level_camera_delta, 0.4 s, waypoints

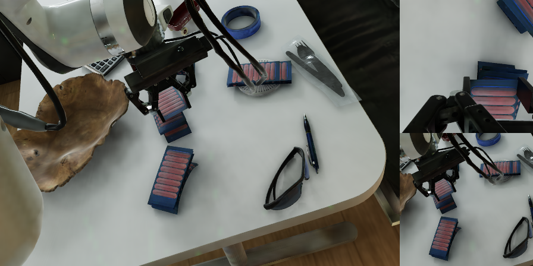R -224 648 552, 5 99 -15, -90 -2 -44, 56. Camera 717, -21 78 59, 97 25 0

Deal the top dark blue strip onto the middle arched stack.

R490510497501510498489
